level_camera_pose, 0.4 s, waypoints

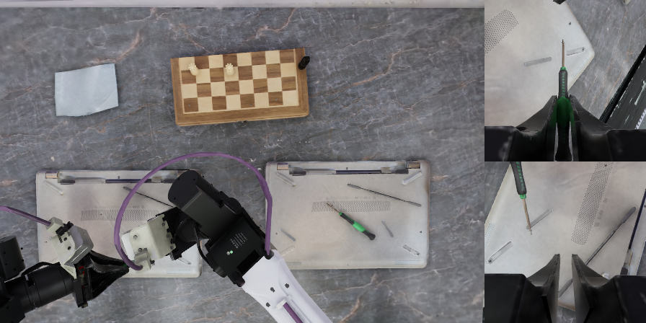R -147 655 -147, -79 55 -27, -33 -1 95, 14. L -231 636 -221, 77 60 22, 60 -57 -56, 12. Camera 739, 0 100 -3, 100 0 0
R463664213421555473467499595014 L442659195577560522560443444012

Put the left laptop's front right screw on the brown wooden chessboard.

R463666212423557472466500594014 L438664201589534532536492407000
